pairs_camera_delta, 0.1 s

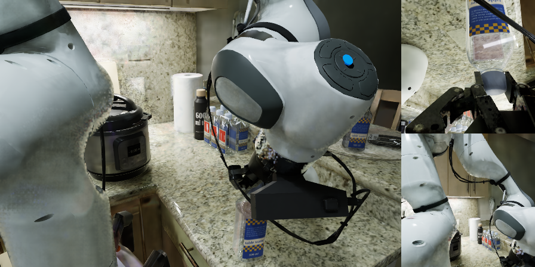R 108 112 550, -9 52 85, -99 0 -11, 31. Camera 706, 0 -94 -35

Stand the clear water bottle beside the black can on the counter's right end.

position x=+27 y=+1 z=+24 rotation rx=+1.6 ry=-0.2 rz=-2.0 grip=-31
